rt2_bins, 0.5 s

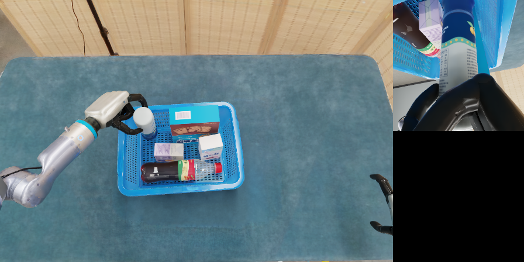R 319 -436 187, 38 44 -82, 89 9 46, 102, tips -42 69 132, -47 155 128, -45 78 79, -57 79 65, -69 78 49. L 519 132 188, -9 -81 -58, 97 -20 13, 47, tips 16 88 122, 34 129 137, 36 77 86, 48 79 70, 62 79 57. Camera 214 -17 842, 39 1 -92, 2 -100 0

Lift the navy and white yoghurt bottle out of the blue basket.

0 128 128 128 128 128 128 0 128 128 128 128 128 128 128 128 128 128 128 128 128 128 128 122 130 135 135 116 121 255 128 128 128 128 128 128 128 128 128 128 128 128 128 128 128
